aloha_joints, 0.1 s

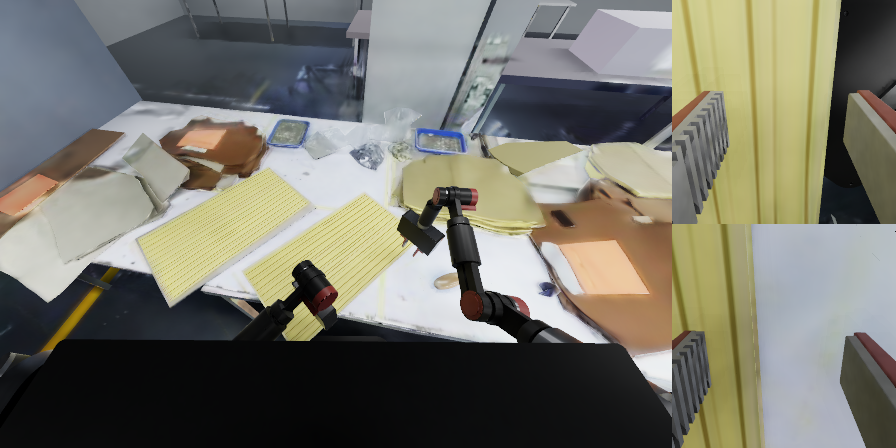R joints 137 -98 -78 -52 -14 97 46, 518 -277 61, 1 0 -100, -77 -64 0, 45. L joints -82 -117 145 -91 17 108 -3, 279 56 51, -8 -6 -99, -74 -67 10, 40. Torso joints 661. Base. Camera 109 2 786, 59 0 -81, 1 -100 0
[-1.439, -2.046, 2.522, -1.580, 0.293, 1.881, -0.051, 0.57, 2.386, -1.707, -1.360, -0.908, -0.250, 1.691, 0.797, 0.64, 0.661, 0.000, 0.000, 0.000]

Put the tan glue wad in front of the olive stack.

[-1.439, -2.032, 2.516, -1.635, 0.288, 1.906, -0.035, 0.75, 2.357, -1.702, -1.356, -0.973, -0.245, 1.721, 0.796, 0.81, 0.661, 0.000, 0.000, 0.000]
